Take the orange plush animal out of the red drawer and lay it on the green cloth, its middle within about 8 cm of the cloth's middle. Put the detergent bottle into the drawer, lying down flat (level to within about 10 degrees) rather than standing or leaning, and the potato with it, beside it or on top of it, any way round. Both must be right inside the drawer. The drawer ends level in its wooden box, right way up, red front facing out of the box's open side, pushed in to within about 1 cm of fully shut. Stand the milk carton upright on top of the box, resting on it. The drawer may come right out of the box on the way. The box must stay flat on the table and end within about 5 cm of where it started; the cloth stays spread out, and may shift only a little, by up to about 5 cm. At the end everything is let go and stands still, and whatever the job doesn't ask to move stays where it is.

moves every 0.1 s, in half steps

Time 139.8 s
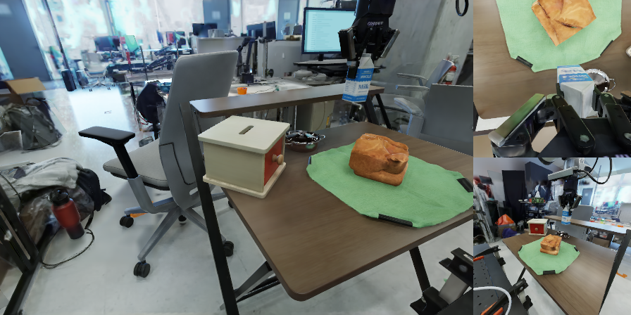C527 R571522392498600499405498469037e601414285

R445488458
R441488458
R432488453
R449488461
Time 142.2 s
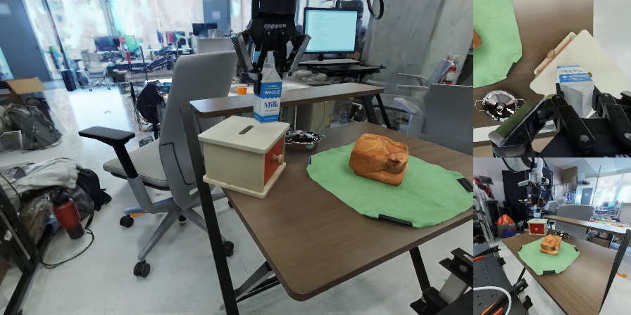C527 R515523362497600498405496469037e585415274

R477518503504502494490
R482514508504502494490
R486514508504502494490
R489514511504504494490
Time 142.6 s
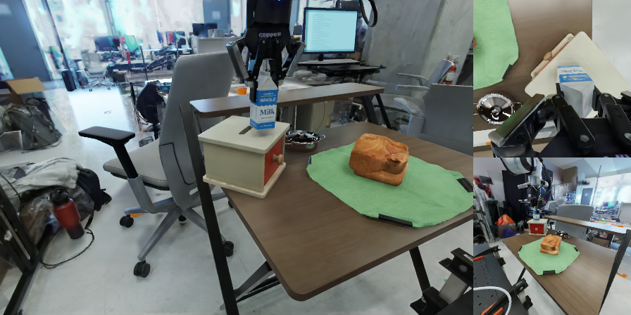C527 R513526361498600498405497469037e584417274

R491516510505504496490
R492518512505502496490
R491514510
R492508508
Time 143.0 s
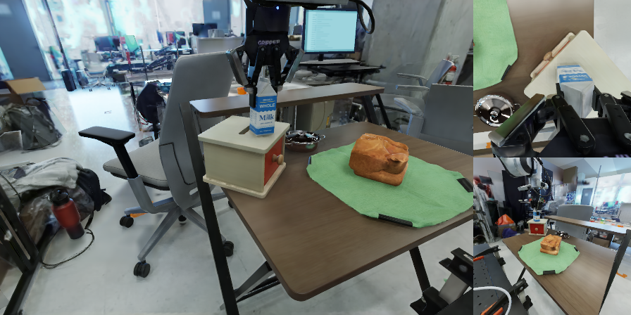C527 R513529361498600499405497470037e583418275

R492502508
R492498508
R493498509
R493498509
R494500507
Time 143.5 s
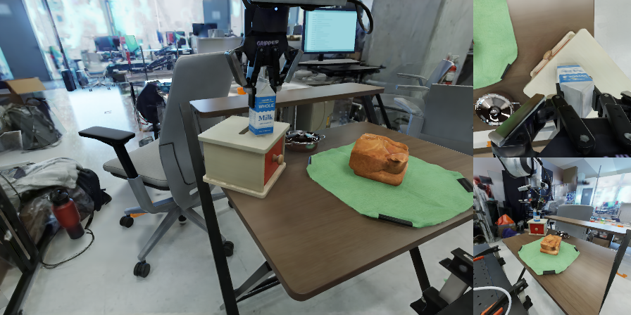C527 R512529362498600500405498470037e583418275

R496500506
hold
hold
hold
